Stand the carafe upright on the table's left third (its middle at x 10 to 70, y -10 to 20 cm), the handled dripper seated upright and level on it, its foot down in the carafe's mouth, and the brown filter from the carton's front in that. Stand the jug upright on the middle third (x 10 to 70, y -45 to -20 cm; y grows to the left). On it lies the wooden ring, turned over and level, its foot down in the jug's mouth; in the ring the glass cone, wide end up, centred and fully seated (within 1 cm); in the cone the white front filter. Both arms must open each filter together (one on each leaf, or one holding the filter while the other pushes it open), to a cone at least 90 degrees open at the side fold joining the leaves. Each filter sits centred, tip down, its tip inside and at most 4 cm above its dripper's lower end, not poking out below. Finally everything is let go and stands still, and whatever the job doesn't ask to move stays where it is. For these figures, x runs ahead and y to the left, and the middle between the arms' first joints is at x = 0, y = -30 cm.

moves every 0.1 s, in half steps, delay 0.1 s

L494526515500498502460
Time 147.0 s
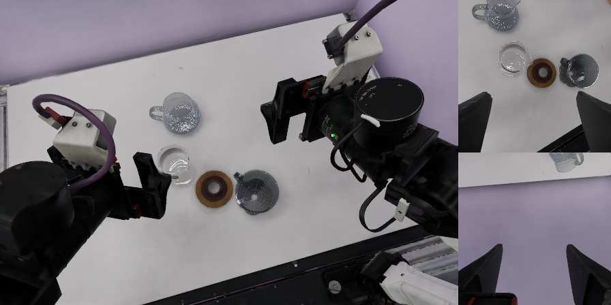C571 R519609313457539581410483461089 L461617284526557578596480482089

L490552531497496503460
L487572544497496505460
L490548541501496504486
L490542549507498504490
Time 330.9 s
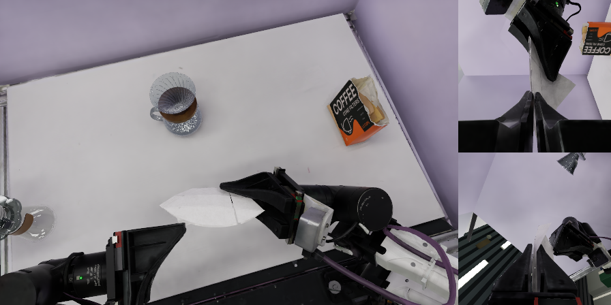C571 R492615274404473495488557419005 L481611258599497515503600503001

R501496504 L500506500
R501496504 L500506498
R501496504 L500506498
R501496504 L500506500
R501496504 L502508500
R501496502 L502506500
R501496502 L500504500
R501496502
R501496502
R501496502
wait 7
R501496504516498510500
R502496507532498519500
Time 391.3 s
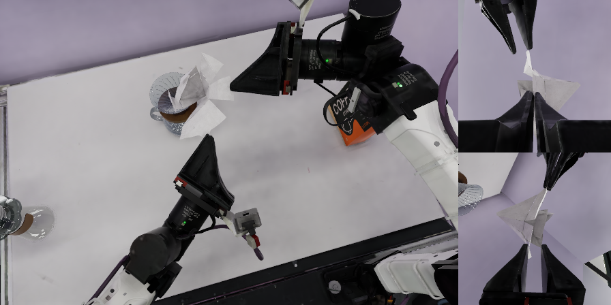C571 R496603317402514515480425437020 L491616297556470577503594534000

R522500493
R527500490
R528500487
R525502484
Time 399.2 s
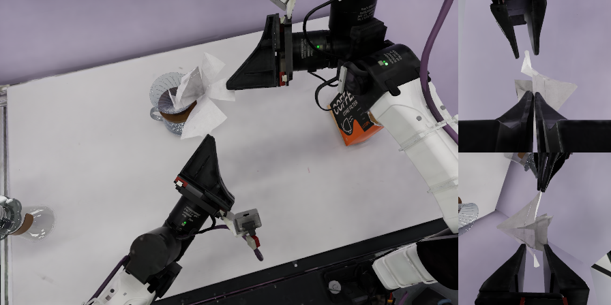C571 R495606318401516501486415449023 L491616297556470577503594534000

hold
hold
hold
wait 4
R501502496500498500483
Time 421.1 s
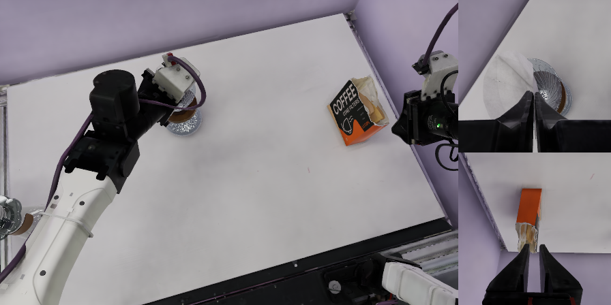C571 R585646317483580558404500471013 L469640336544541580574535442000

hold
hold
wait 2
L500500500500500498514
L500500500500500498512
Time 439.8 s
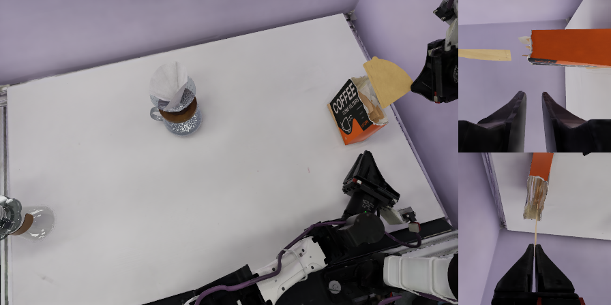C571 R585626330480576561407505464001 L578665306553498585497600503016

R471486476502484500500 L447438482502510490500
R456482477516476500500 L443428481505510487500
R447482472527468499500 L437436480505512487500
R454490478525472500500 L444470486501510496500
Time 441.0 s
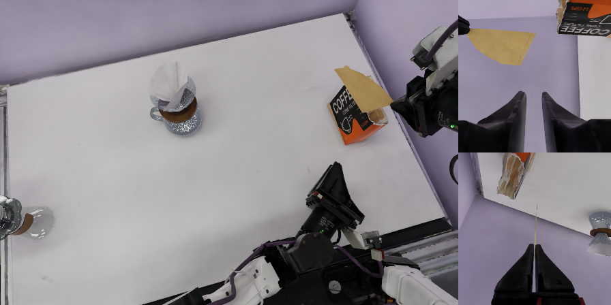C571 R570621318463560571421520442001 L554648294563496578500600505016

R456502501527472499500 L442486483497510497500
R452494496532470498500 L437478482497510495500
R447490497536466497500 L433472479497510495500
R455500499527472499500 L441490479496510499500
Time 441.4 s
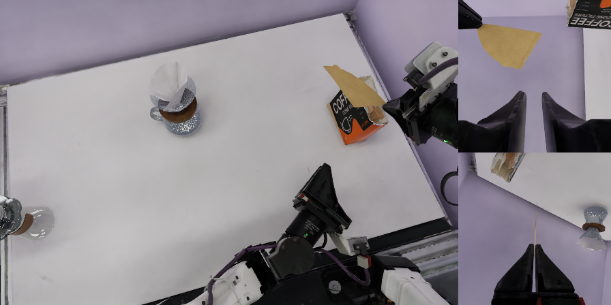C571 R564620316455550574429529436001 L545644291565495575501600506016

R452496494532470498500 L435482479497510497500
R448492495535468499500 L434480477497512497500
R455502497527472499500 L443500479496510501500
R451496492532470498500 L438492478496510499500
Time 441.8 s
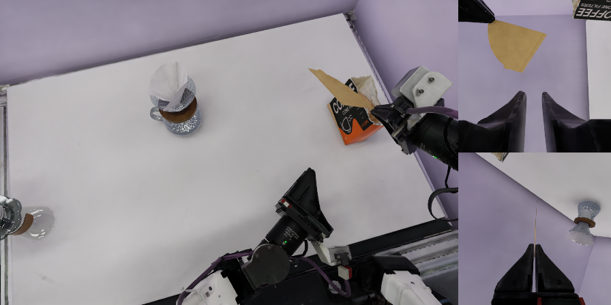C571 R558619313446541573437538432001 L536639287568495573502600506016

R448492493536468497500 L434490475496512499500
R456500495528472497500 L443508479493510502500
R453496492532470498500 L438498478493510502500
R449492491535468499500 L437498474493512502500
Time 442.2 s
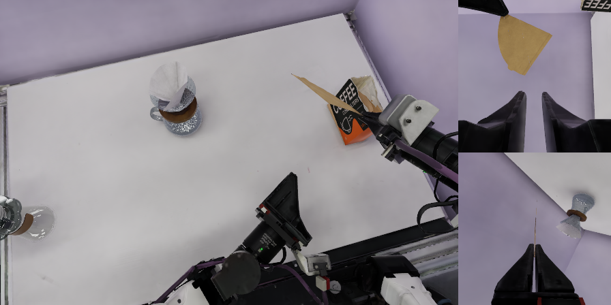C571 R552618310438532571446548431001 L527633284570492570504600508016

R456504493527474499500 L448522478490512508500
R452500488532470498500 L440520476490512508500
R449492489536470497500 L440518474490512508500
R456500493528474497500 L450536477487510511500
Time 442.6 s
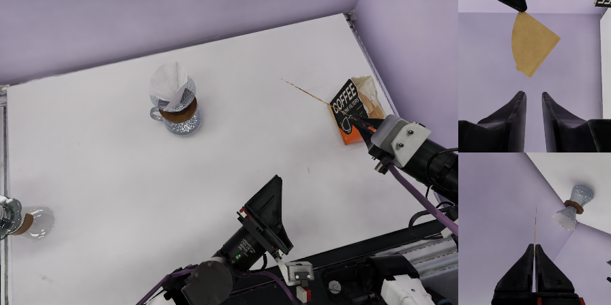C571 R547617307429524567455558432001 L519627280573489567506599509016

R453498488532472498500 L444526475487512509500
R452496488535470499500 L441524473487514509500
R441502479540464498500 L425532469484514513500
R436498475542462496500 L421524463484514513500
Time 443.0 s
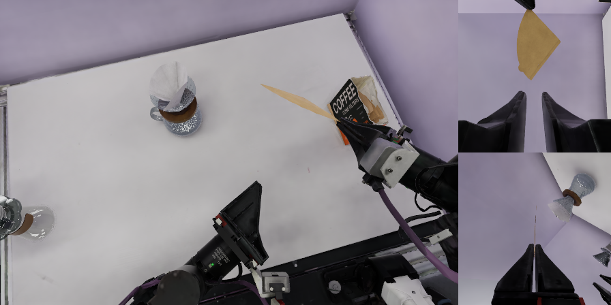C571 R540616304421515560464568436001 L509623277575489565506599510016

R436492475544462497500 L427522463485516511500
R438490476546462497500 L431536464482518514500
R439494474546464497500 L434550467479518517500
R439496474546464497500 L436556467477520519500
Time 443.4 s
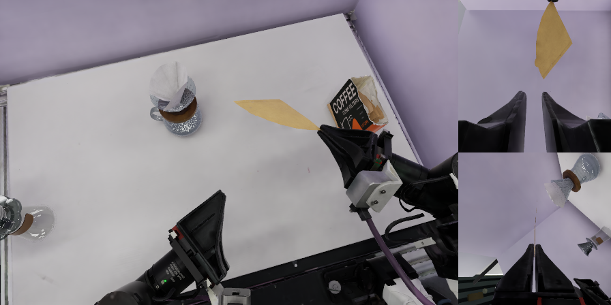C571 R532615300412507547476579444001 L494613271577485561509599513016

R439496472546464497500 L439556464477522519500
R441496473546464497500 L441556464475522518500
R440498474546464497500 L445560465473522518500
R440504474544464497500 L449560466469524515500
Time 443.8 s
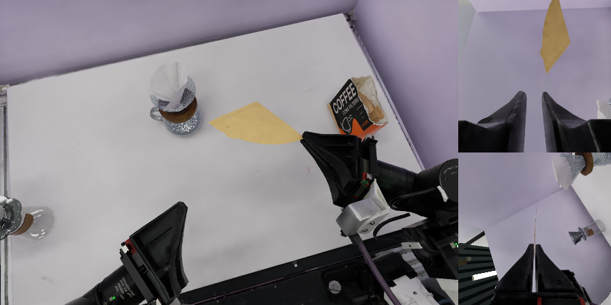C571 R523611294405498531485590459001 L480608266580485558506598516016

R457512483532474498500 L472562479470522513500
R457512481532474498500 L493550488470522511500
R454512478533474498500 L503536495471524507500
R449508473535470499500 L514526503476518504500
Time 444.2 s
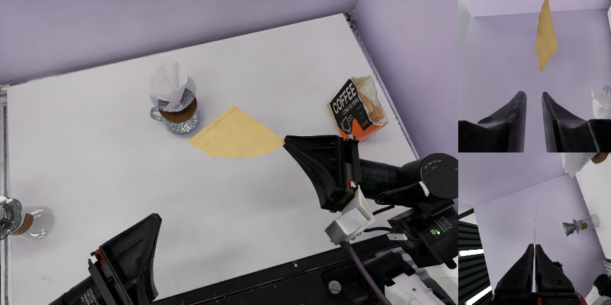C571 R516611292401496517492596472001 L473609262584491554503599513016

R451512475533472498500 L517526515479512503500
R460512479530476497500 L526538519479508503500
R473510485523484498500 L523540516479506503500
R476508488519486499500 L514532516483502502500
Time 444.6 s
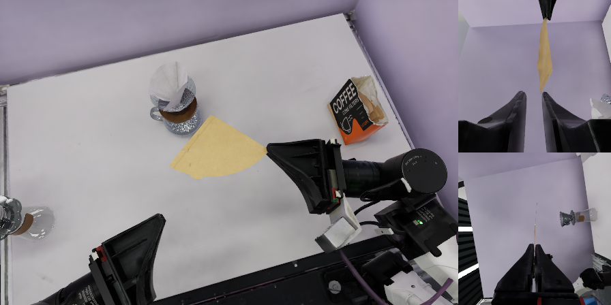C571 R510611288400496503496599485001 L475608262587493549502599510016

R480504491518488501500 L507526514485500500500
R476504490516486500500 L506526516485498500500
R476502490516488500500 L506526518485498500500
R476498488516488500500 L507526520485498500500
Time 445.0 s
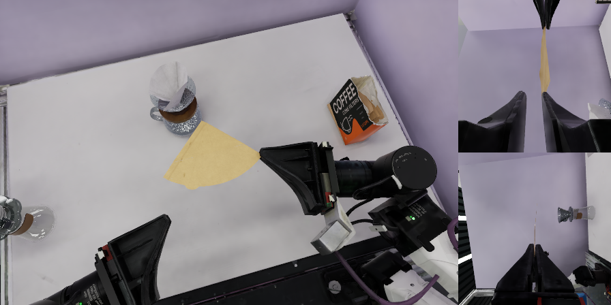C571 R507612287400497497497600492001 L476609261588494547502600509016

R478496488518488501500 L505526520485498500500
R483498494514490502500 L503524519487498501500
R488502497508494500500 L502520517487498501500
R492504500506496500500 L502518515490498499500
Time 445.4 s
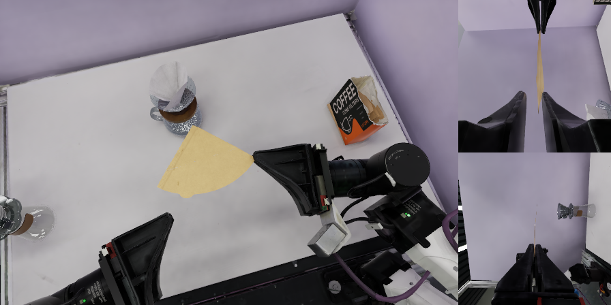C571 R505611285400497492497600498001 L477610262588495548502600508016

R492502500 L502520515490498499500
R492504500 L502522515487498501500
R492506500 L501522513487498501500
R494508500 L500518508492498500500
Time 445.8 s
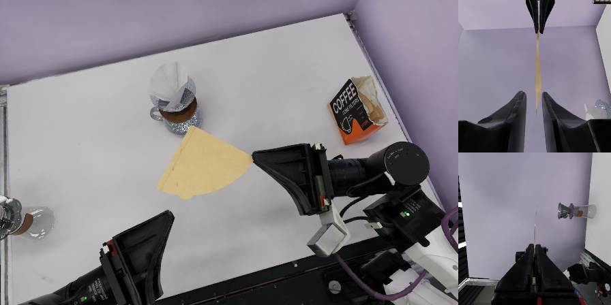C571 R504611285400497491497600500001 L477610263588495548502600506016

R498504501 L500510502494500500500
L500508500
L500508498
L500506498
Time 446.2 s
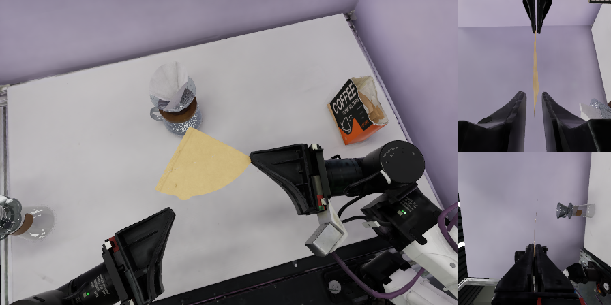C571 R504612285401498490498600500001 L477611264587496549502600504016

L500504498
hold
hold
hold
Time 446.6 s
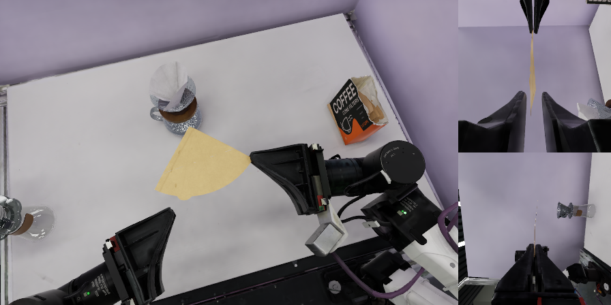C571 R504611285401497490497600501001 L477612264587497549502600502016

hold
L509494504500494500500
L516492508500490498500
L522488510500486498500
L514486516502484499500
L506484524502484499500
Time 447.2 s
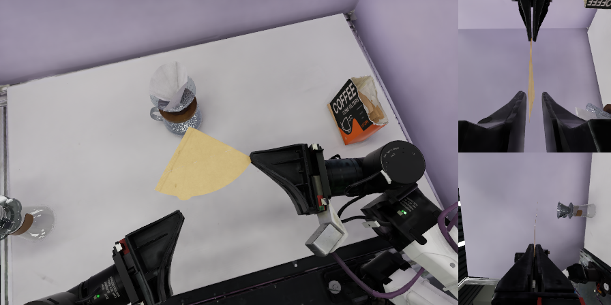C571 R504611285401497490497600501001 L481612263587498549502600501016

L501486527504486499500
L501486527504490499500
L504484524506492500500
L502476515509496498500
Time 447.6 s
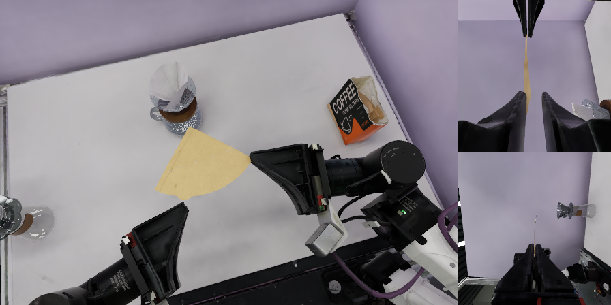C571 R504611285401497490497600501001 L482614267584500554501600498016

L502470507511498497500
L500468502511498497500
L500470500511498497500
L500470500511498497500
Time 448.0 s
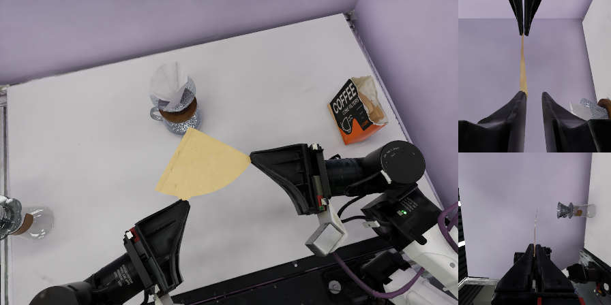C571 R504611285401497490497600501001 L482614268584501555500600498016

L500472500511498497500
L502474500511500497500
L500476500509500498500
L500482500509500498500
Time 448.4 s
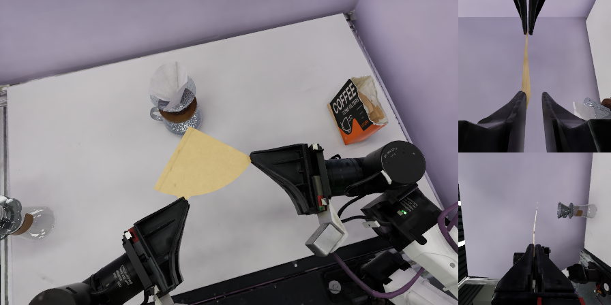C571 R504611285401497490497600501001 L482612268583499555501600500016

L500488498
hold
L500504500
L500508500
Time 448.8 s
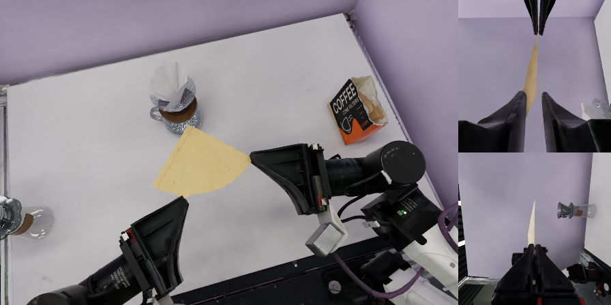C571 R504611285401497490497600501001 L482610268583496555503600503016

L500508500
L500508502
L500508502
L500508502
L500508500
L500508500
L500508500
L500508500
L500508500
L500508500
L500510502
L500510502
L499508496
L499506489
L500506485
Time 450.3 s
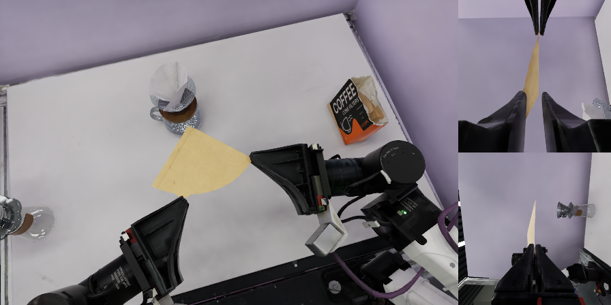C571 R504611285401498490497600501001 L482610268583496555502600503016

L499508487
L500508492
L499510498
L500514500495500503500
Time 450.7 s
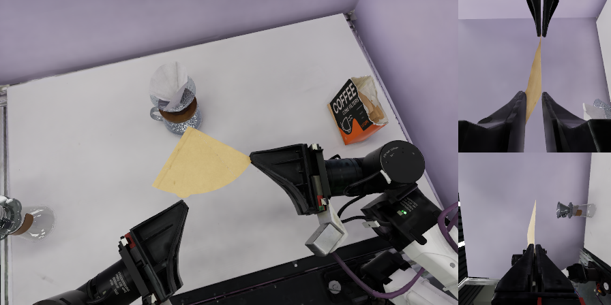C571 R504612285401498490498600500001 L482609267584495555503600504016

L500514500495500503500
L500514500495500503500
L500512500
L500510500
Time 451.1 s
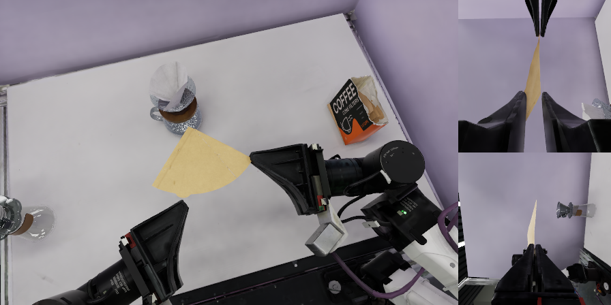C571 R504612285401498490498600500001 L482610267584496555502600504016

L500506498
hold
hold
L500496500
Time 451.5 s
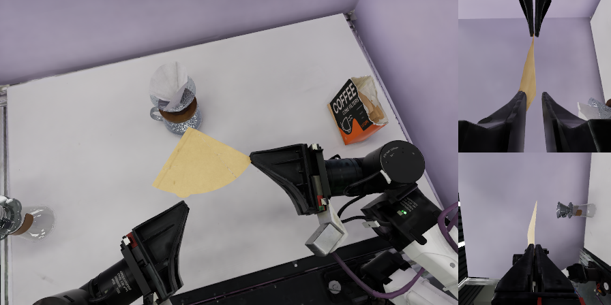C571 R504612285401498490498600500001 L482611267584498555501600502016

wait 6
L500496500
L500496500
L500496500
L500496500
L500496500
L500496498
L500496498
L501490496505500512513
L501484494509500523513
L501480496511500530509
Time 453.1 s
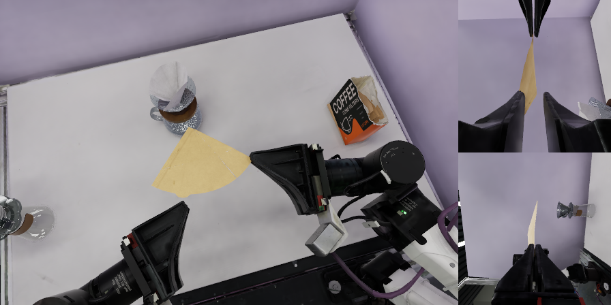C571 R504611285401497490497600501001 L482612266584499555499600503023

L500474498512500528500
L499486506507500522500
L499500510500500515500
L500504515498500510500
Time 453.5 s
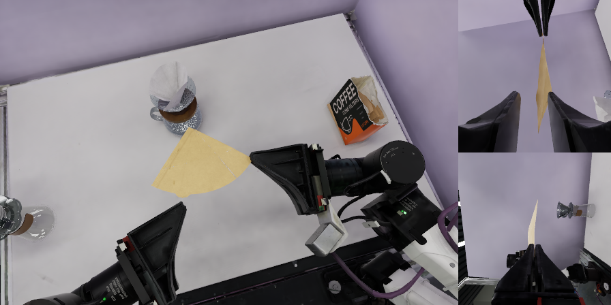C571 R504611285401497490497600501001 L482607266584504555489599510028

L500500515
L499490510
L497484505
L498482501
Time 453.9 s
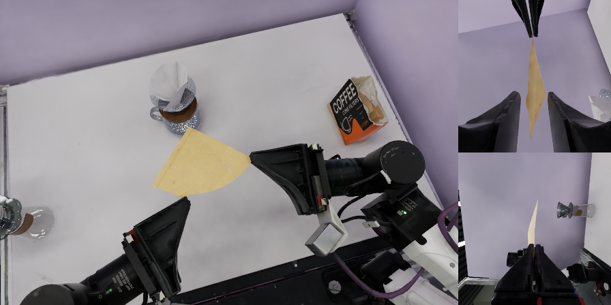C571 R504611285401497490497600501001 L483609268583508555485599508028

L498482500
L499482498
L499482498
L499486498
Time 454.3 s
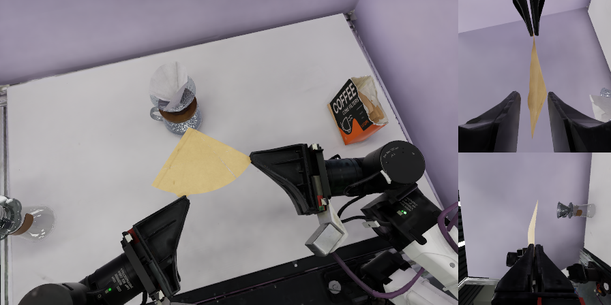C571 R504611285401497490497600501001 L483608268583508555485599508028

L500494500
hold
hold
hold
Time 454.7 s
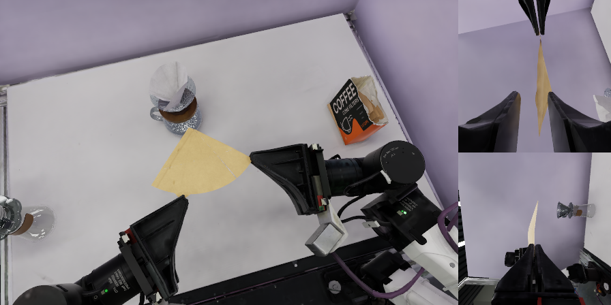C571 R504611285401497490497600501001 L483607268584507555486599509028

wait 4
L499498504
L499498504
hold
hold
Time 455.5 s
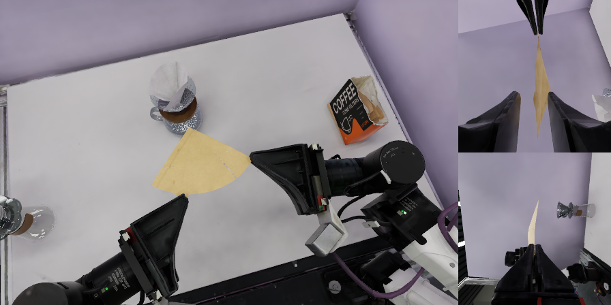C571 R504611285401497490497600501001 L482607268583508555485599508028

hold
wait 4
L500498500500500500478
L500496500500500500478
L500498500500500500485
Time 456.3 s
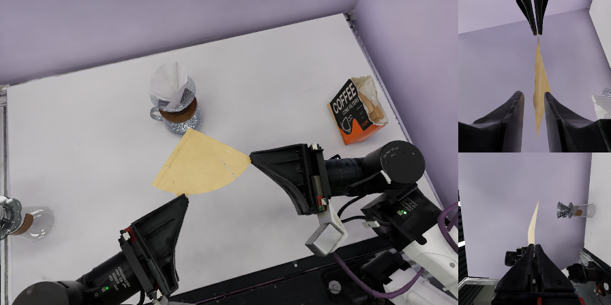C571 R504611285401497490497600501001 L483607268583508555485599508012

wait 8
L500500500500500500496
hold
hold
L500500500500500500505
hold
hold
hold
hold
hold
R500500500498500500540
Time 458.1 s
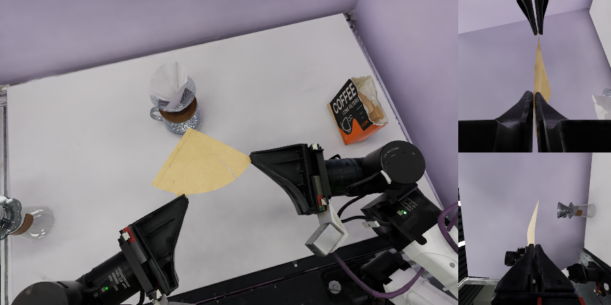C571 R504611285401497490497600501001 L483607268583508555485599508001

R500500500498500500540
R500500500498500500537
R500500500500500500510
R500500500500500500506
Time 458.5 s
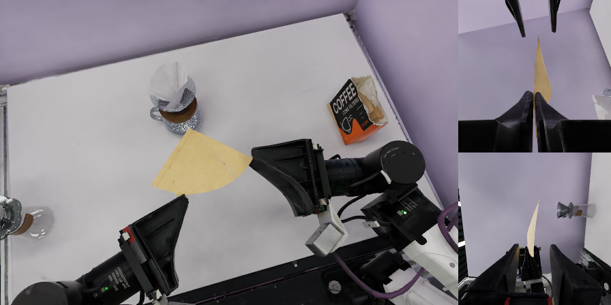C571 R504611285401497490497600501045 L483607268583508555485599508001

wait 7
R486506497
R475512494
R469520492
R472522495
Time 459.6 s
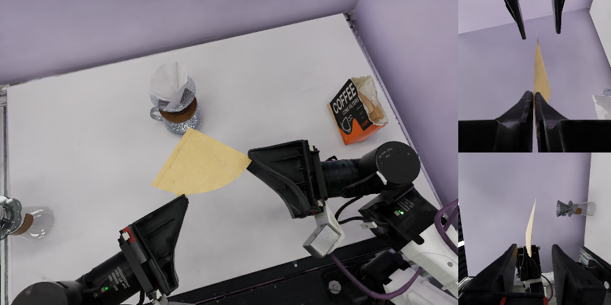C571 R502613284401498488498600499048 L483607268583508555485599508001

R484516500505504503500
R489510501507504506500
R492508500509504506500
R492512498507504506500
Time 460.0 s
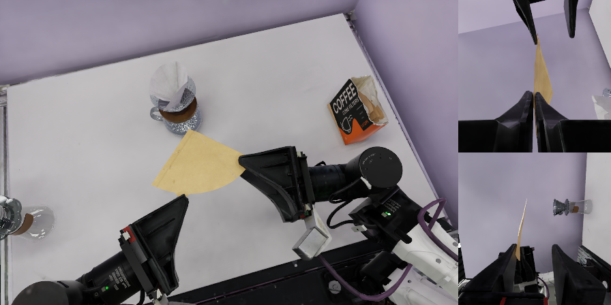C571 R499617283401499488499600498048 L483607269583508555485599508001

R489514495505502503500
R487512493
R489508493 L500496498
R489510493 L500496500
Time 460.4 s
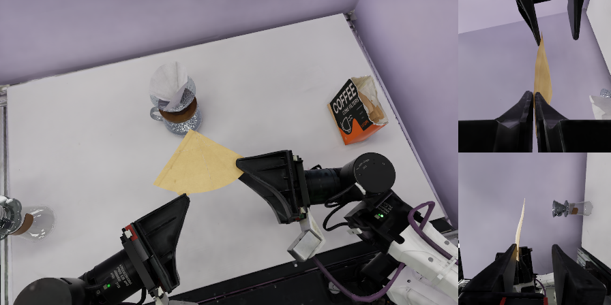C571 R498619283401498489498600499048 L483608269583509554485599507001

R489510493 L500496500
R490510491
R488512491
R488510491 L500496498
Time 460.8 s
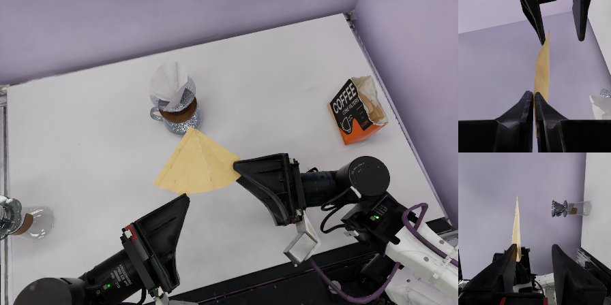C571 R497621282401498490498600498048 L483608269583509554485599507001

R488508491 L500496500
R490504491
R494500492
R496498493
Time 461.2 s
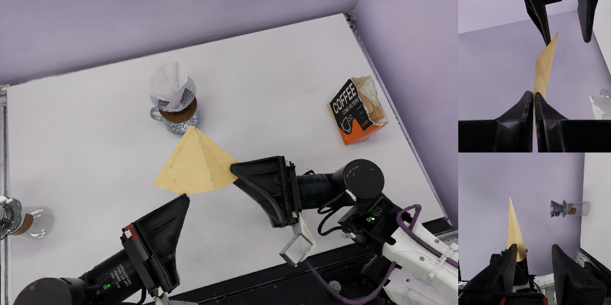C571 R496623282400498490498600498048 L483608269583509554485599507001

R496498493
R496498493
R496498493
R497498495
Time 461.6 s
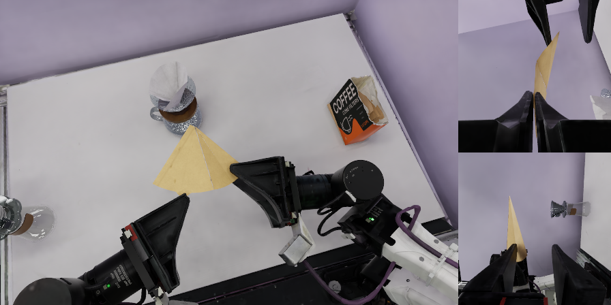C571 R496623281400498491498600499048 L483608269583509554485599507001

hold
hold
hold
hold
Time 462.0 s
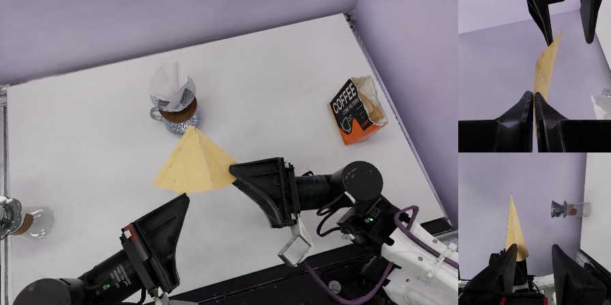C571 R495623281400497490497600500048 L483608269583508554485599508001

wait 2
R504480501
R507460504
R511440505
R515420508
R519416507
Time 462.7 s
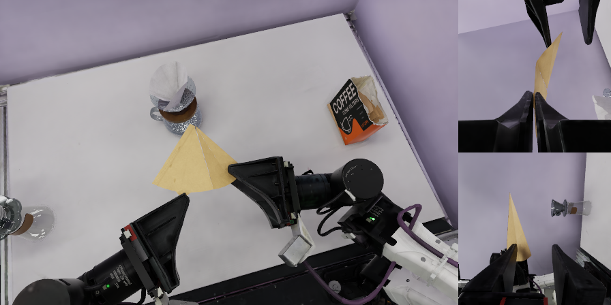C571 R495620281401498489498600499048 L483607269583508555485599508001

R520426509 L500506498
R518442509 L500506498
R515450508 L500506500
R515448506 L498506501
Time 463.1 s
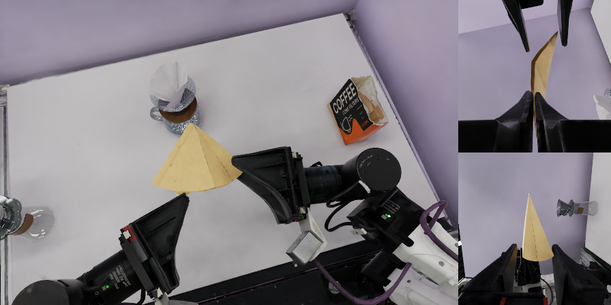C571 R496612282401498488498600500048 L483607269583507555486599509001

R517446506 L500508502
R516444508 L500508500
R516442508 L500508500
R513440505 L500506500
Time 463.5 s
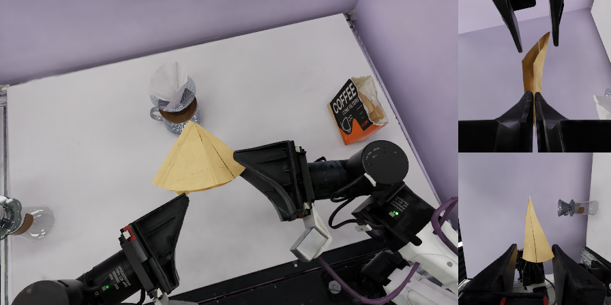C571 R497609283401499488499600499048 L483607269583507555486599509001

R511440505 L500506500
R507442504 L500506500
R507444506 L500504500
R502446507 L500504500
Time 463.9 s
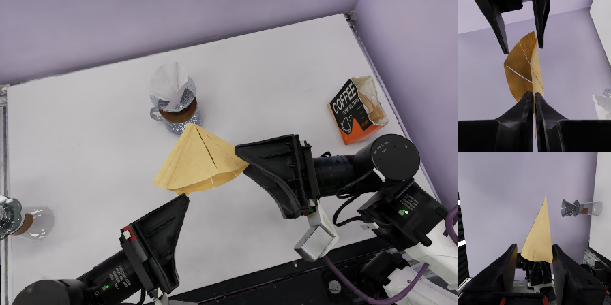C571 R497604283401498488498600500048 L483607269583508555485599509001

R500448506 L500504500
R501456504 L500504502
R505464505
R507468504
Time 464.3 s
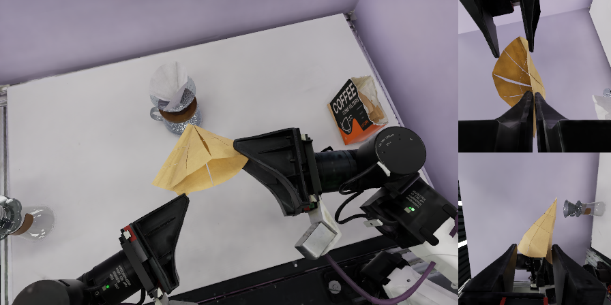C571 R497601284401499488499600500048 L483607269583508555485599508001

R507470504
R507468504501504504500
R507468504503504505500
R505470503503504505500
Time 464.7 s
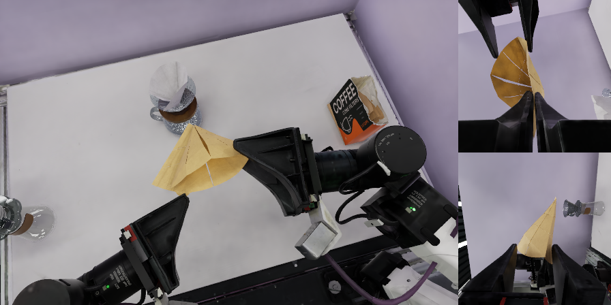C571 R497600284401499488499600499048 L483608269583508554485599508001

R505476503
R504484501
R503490503
R502494500
